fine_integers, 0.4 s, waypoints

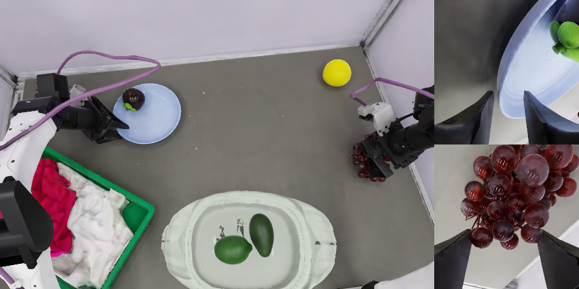R 317 -450 68, 15 9 -99, 43 -90 -2, 69. L 520 227 34, 31 -44 -84, 47 -70 54, 32. Camera 146 -3 757, 38 -5 -93, -13 -99 0
31713,-44973,6771,-30026,-6781,-2506,6869,51981,22666,3367,24740,7561,2337,3156

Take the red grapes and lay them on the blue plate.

31742,-44790,9565,-29983,-6753,-2530,2800,51894,22787,4881,24853,7777,2262,3138
